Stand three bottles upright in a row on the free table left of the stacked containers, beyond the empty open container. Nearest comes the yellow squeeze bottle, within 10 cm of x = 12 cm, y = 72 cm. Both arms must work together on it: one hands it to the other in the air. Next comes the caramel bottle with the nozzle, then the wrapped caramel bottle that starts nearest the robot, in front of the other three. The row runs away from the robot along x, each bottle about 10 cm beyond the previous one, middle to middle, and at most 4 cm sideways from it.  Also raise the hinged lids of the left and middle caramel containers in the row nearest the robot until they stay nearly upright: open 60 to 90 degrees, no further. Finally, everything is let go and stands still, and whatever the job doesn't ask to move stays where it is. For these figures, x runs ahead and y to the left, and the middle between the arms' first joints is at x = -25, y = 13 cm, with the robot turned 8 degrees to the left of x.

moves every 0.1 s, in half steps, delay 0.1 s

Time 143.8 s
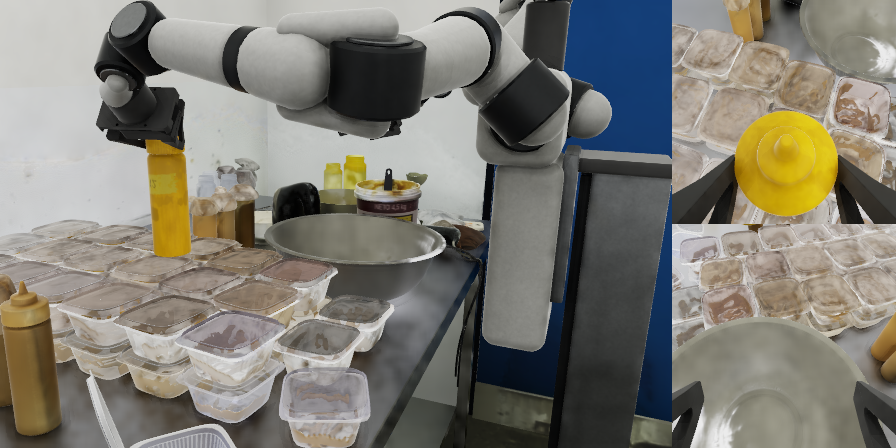C515 R512537581438548438429500571089e605468566 L438530473511561578599499487054e512501392

L461538374498458500490
L465552378498458498490
L468566383498460498490
L466574386496462501490
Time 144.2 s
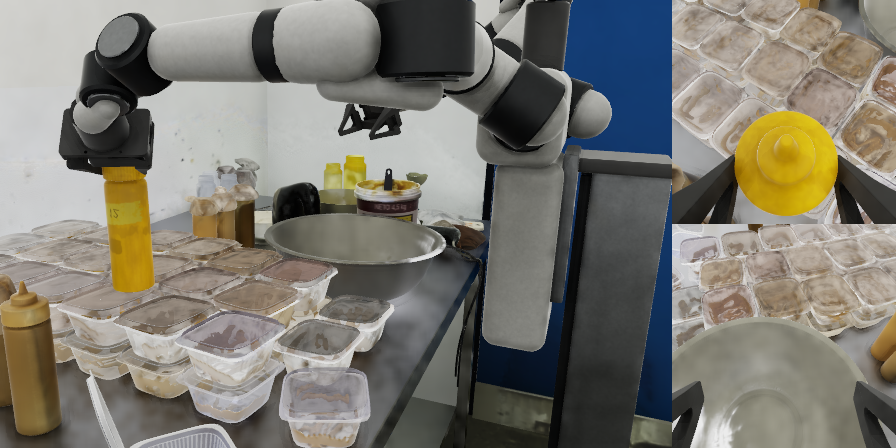C515 R512537581438548438429500571089e605468566 L430537450489561578599500515054e521494386

L472586397496464501490
L480594406498464500490
L486596421500466498490
L487592429500468500490
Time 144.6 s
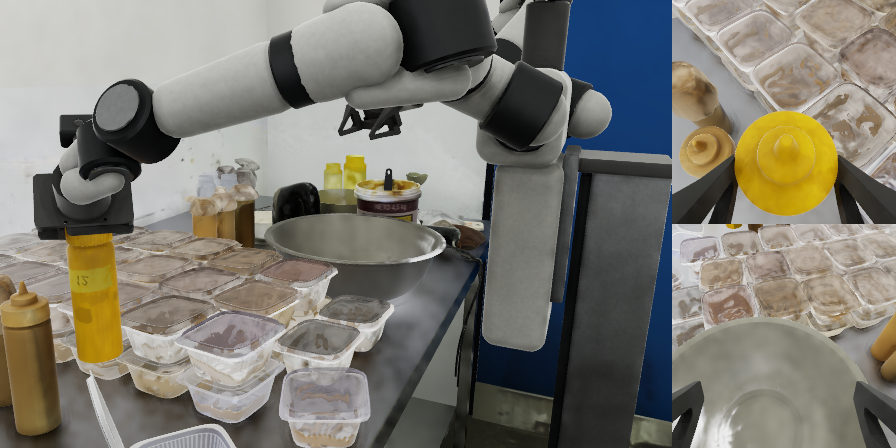C515 R512537581438548438429500571089e605468566 L425555431470562572592500539054e524493385

L491576443502474502490
L493564453502478502490
L495544464500484502490
L496532476500488500490
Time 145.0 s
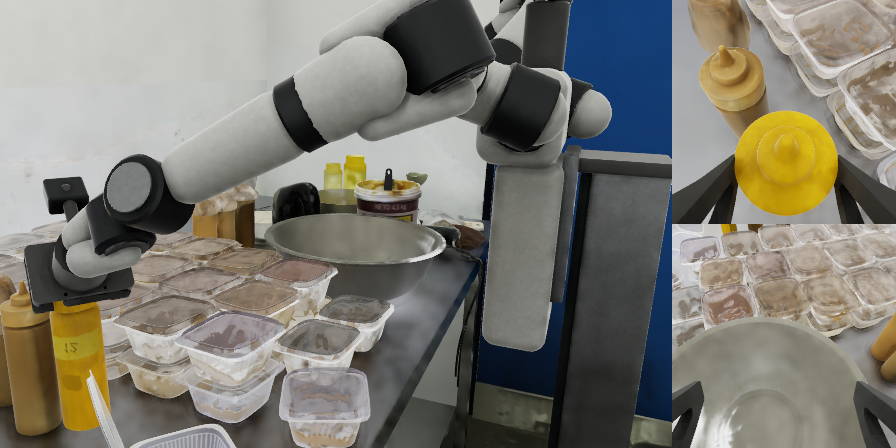C515 R512537581438548438429500571089e605468566 L424570421458562566584500554054e523497384

L498514486500494502490
L499504490
L497500492
L497500492
